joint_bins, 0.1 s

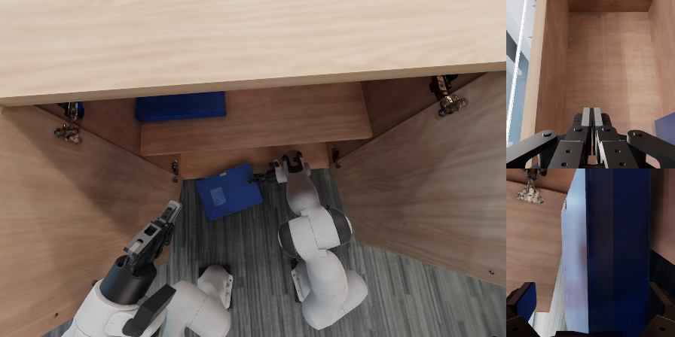R joints 26 44 -22 -116 95 89 -123, 503 32 70, -10 97 -22, 22 -19 -96, 85. L joints -37 -72 17 -147 -5 165 66, 349 184 766, 84 -54 -1, -1 0 -100, 1. Camera 338 31 1148, 21 -2 -98, -7 -100 1

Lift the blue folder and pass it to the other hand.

128 128 128 128 128 128 128 255 128 128 128 128 128 128 128 0
